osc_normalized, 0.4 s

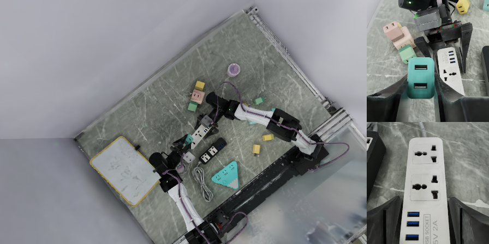R 392 51 19, -21 95 -25, 98 21 -2, 67. L 407 125 165, 20 -96 -19, -96 -15 -26, 27. Camera 408 153 1347, 6 -5 -100, -61 -79 0

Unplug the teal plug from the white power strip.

[0.035, -0.209, 0.262, -0.018, 0.012, -0.058, -0.47, -0.383, -0.201, 0.015, 0.340, 0.325, 0.358, 0.74]
